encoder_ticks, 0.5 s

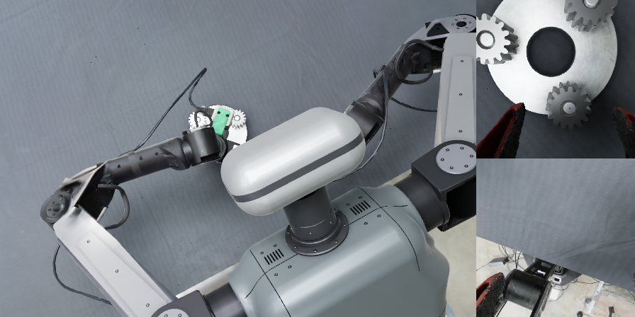R joints 10 136 -19 -33 -89 102, 152 -142 115, -6 27 -96, 19 -94 -28, 92. L joints -14 160 -56 41 87 -54, 325 22 63, 17 -20 -97, -76 -65 0, 63. Camera 19 142 1368, 20 -11 -97, -50 -87 0
2166,3592,1835,1675,1038,3214,92,1893,3865,1406,2512,3041,1435,63

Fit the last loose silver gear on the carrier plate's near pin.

2166,3592,1835,1675,1038,3214,92,1758,3856,1441,2382,3029,1394,64
